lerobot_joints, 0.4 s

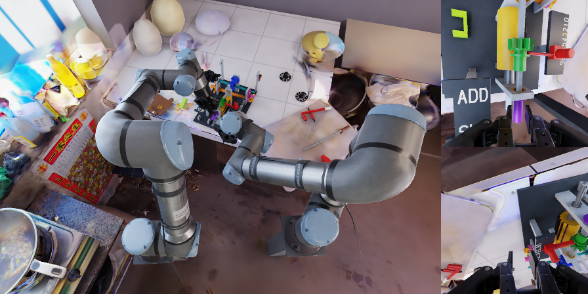R joints -34 -94 -127 -41 52 -88, 502 -94 152, 58 -24 -78, 57 80 19, 29. L joints -95 -114 -90 -76 72 24, 560 46 135, -20 -29 -94, -43 -83 35, 23. Camera -122 18 1068, 47 0 -89, -4 -100 -2
{"right_j1.pos": -33.5, "right_j2.pos": -93.6, "right_j3.pos": -126.6, "right_j4.pos": -40.6, "right_j5.pos": 51.9, "right_j6.pos": -87.8, "right_grip.pos": 33, "left_j1.pos": -94.8, "left_j2.pos": -113.7, "left_j3.pos": -90.4, "left_j4.pos": -76.5, "left_j5.pos": 72.2, "left_j6.pos": 24.1, "left_grip.pos": 26}

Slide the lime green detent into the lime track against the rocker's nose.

{"right_j1.pos": -33.5, "right_j2.pos": -93.6, "right_j3.pos": -126.6, "right_j4.pos": -40.6, "right_j5.pos": 51.9, "right_j6.pos": -87.8, "right_grip.pos": 34, "left_j1.pos": -94.0, "left_j2.pos": -112.4, "left_j3.pos": -87.4, "left_j4.pos": -81.1, "left_j5.pos": 72.3, "left_j6.pos": 25.0, "left_grip.pos": 26}
